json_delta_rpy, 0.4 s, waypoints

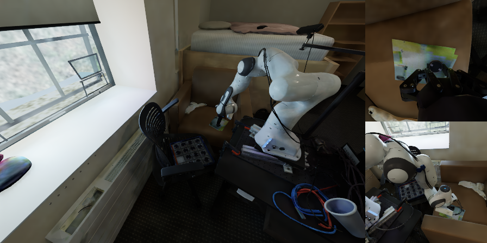R 393 -362 -279, 4 0 -100, -12 99 0, 45. Camera 117 684 618, 44 -63 -65, -82 -57 0

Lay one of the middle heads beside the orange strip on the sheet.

{"arm": {"position": {"x": 0.7, "y": -1.0, "z": -2.3}, "rotation": {"roll": -0.1, "pitch": -0.5, "yaw": 0.0}, "grip": 0.30}}
